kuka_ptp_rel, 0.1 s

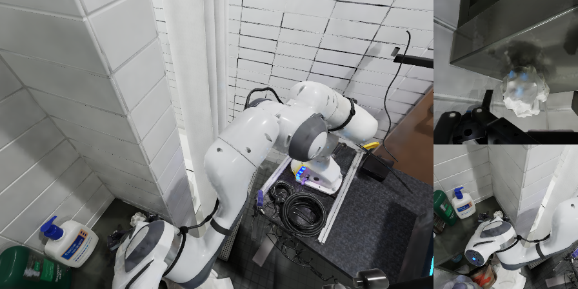R joints 70 57 13 -63 -62 94 122, 352 658 150, 72 -33 -60, 42 91 0, 85. Camera -18 690 838, 40 -50 -76, -78 -62 0

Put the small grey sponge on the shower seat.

PTP_REL {A1 0.08, A2 0.00, A3 -0.12, A4 0.08, A5 0.25, A6 -0.03, A7 -0.13}
